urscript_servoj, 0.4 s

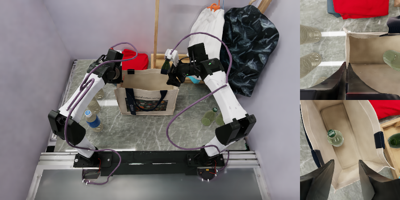R joints 18 92 103 -60 -35 -37, 335 -102 303, 31 73 -61, 93 -36 5, 48. L joints -26 94 98 -59 -17 -19, 367 173 249, 63 2 -77, -1 -100 -3, 3. Camera -176 10 961, 51 -1 -86, -1 -100 1
servoj([0.3227, 1.6014, 1.7967, -1.0498, -0.6126, -0.6438]) # right
rq_move(115) # right
servoj([-0.4484, 1.6342, 1.7106, -1.0225, -0.2899, -0.3237]) # left
rq_move(245) # left

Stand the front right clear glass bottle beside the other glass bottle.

servoj([0.4002, 2.0251, 2.1543, -1.3390, -0.8651, -1.1347]) # right
rq_move(116) # right
servoj([-0.4518, 1.6279, 1.7132, -1.0246, -0.2911, -0.3176]) # left
rq_move(255) # left
